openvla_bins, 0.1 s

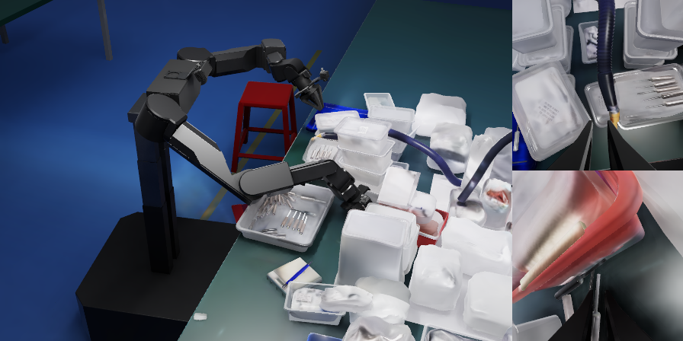R 383 147 1966, 68 69 27, -69 72 -10, 12. L 233 -234 2151, 59 79 17, -46 50 -73, 15. Base. Camera 1248, 0 -83 -56

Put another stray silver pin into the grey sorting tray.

129 128 128 128 128 128 29 128 128 128 128 128 128 38 128 128 128
